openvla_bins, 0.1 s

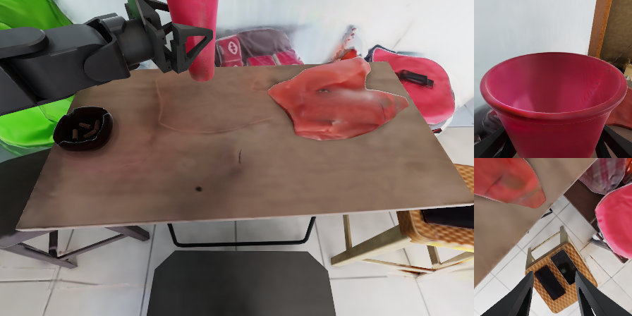R 487 -140 382, -26 25 93, 68 -64 36, 44. L -75 -230 366, 78 -49 39, 63 69 -37, 75. Base. Camera 361, 1 -49 -87

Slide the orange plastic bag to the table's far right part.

128 128 128 128 128 128 112 138 130 127 131 131 131 174 128 128 128
